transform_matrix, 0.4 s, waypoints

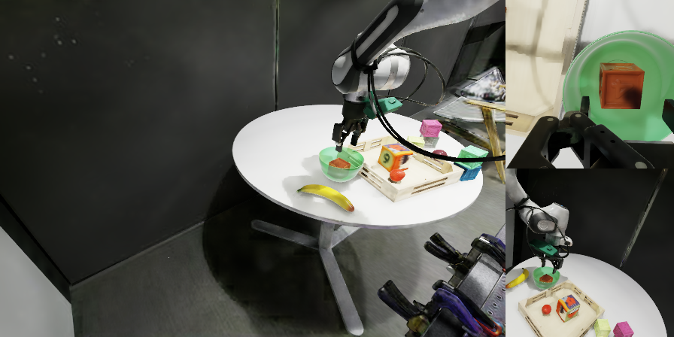R 622 -142 123, 2 2 -100, 3 100 2, 74. Camera 198 525 542, 69 -46 -56, -57 -82 -4
matrix: -0.999 0.034 0.015 0.622 0.035 0.999 0.016 -0.142 -0.015 0.017 -1.000 0.123; gripper: 0.074

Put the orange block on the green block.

matrix: -0.999 0.052 0.001 0.630 0.052 0.999 0.001 -0.132 -0.001 0.001 -1.000 0.114
